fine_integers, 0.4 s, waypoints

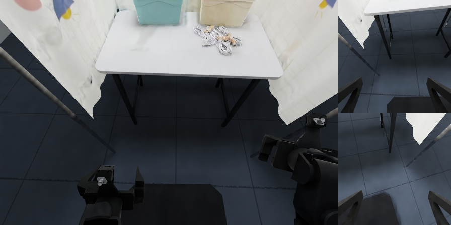R 341 -295 150, 56 -30 -77, -32 -94 13, 99. L 289 162 120, 85 7 -53, 1 -99 -12, 99. Base. Camera 218 24 557, 50 0 -86, 0 -100 0
34108,-29515,15029,27306,-3885,9241,9912,28917,16229,11953,-26529,826,-14648,9908,0,0,0

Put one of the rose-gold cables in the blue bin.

34122,-29515,15038,27325,-3872,9237,9974,28940,16223,11951,-26524,815,-14665,9908,2013,-154,84
